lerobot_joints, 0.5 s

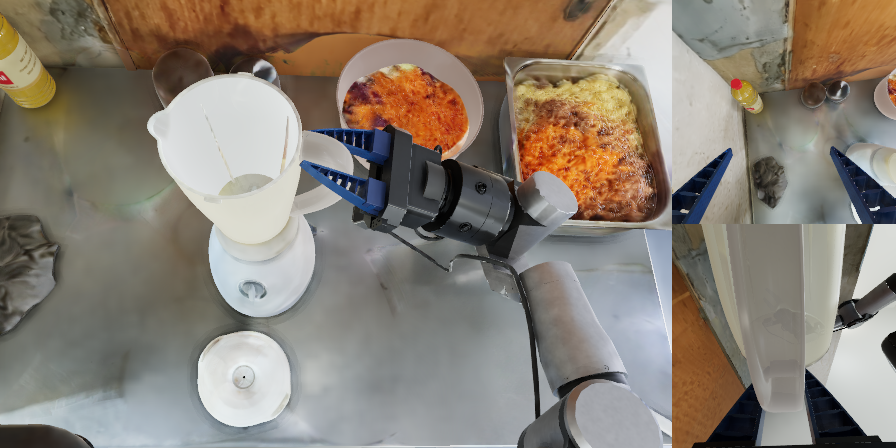R joints -45 -80 50 -74 158 84 -20, 405 -215 413, 14 92 37, -99 14 2, 31. L joints 24 164 39 -55 -31 -71 -94, 537 219 506, 57 -8 -82, -14 -99 0, 101. Camera 156 -211 873, 35 -5 -94, -1 -100 5
{"right_j1.pos": -45.0, "right_j2.pos": -79.6, "right_j3.pos": 49.6, "right_j4.pos": -73.8, "right_j5.pos": 157.8, "right_j6.pos": 83.9, "right_j7.pos": -20.2, "right_grip.pos": 31, "left_j1.pos": 23.7, "left_j2.pos": 163.8, "left_j3.pos": 39.0, "left_j4.pos": -54.8, "left_j5.pos": -31.3, "left_j6.pos": -70.7, "left_j7.pos": -94.5, "left_grip.pos": 100}

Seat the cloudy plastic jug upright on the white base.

{"right_j1.pos": -44.6, "right_j2.pos": -78.5, "right_j3.pos": 49.9, "right_j4.pos": -72.8, "right_j5.pos": 158.4, "right_j6.pos": 84.7, "right_j7.pos": -21.0, "right_grip.pos": 0, "left_j1.pos": 23.7, "left_j2.pos": 163.8, "left_j3.pos": 39.0, "left_j4.pos": -54.8, "left_j5.pos": -31.3, "left_j6.pos": -70.7, "left_j7.pos": -94.5, "left_grip.pos": 100}
